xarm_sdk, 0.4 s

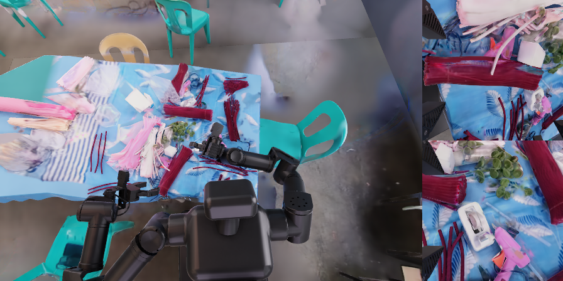R 403 85 123, 30 31 -90, -32 -85 -41, 100. L 227 341 106, 32 -51 -80, -41 -83 37, 90. Camera -11 46 1232, 39 -2 -92, -7 -100 -1
right.set_servo_cartesian([403.3, 85.3, 122.9, -155.7, -9.2, -24.8])
right.set_gripper_position(788)
left.set_servo_cartesian([226.9, 341.0, 106.1, 155.2, -28.7, -13.9])
left.set_gripper_position(713)

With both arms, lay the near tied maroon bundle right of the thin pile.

right.set_servo_cartesian([376.8, 131.5, 116.4, -151.3, -5.6, -29.4])
right.set_gripper_position(787)
left.set_servo_cartesian([215.1, 349.7, 97.6, 153.4, -26.6, -15.0])
